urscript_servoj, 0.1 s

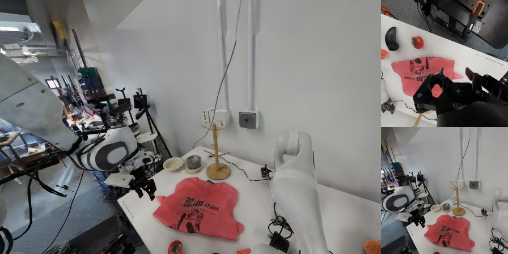R joints 6 -6 17 -160 -10 154 1, 356 133 148, 4 -10 -99, -51 85 -11, 68. Camera 316 -405 632, 49 80 -35, 81 -56 -15
servoj([0.1023, -0.0990, 0.3003, -2.7886, -0.1752, 2.6933, 0.0256])
rq_move(57)

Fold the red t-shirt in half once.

servoj([0.0786, -0.0247, 0.3016, -2.7731, -0.2768, 2.7576, 0.0871])
rq_move(55)
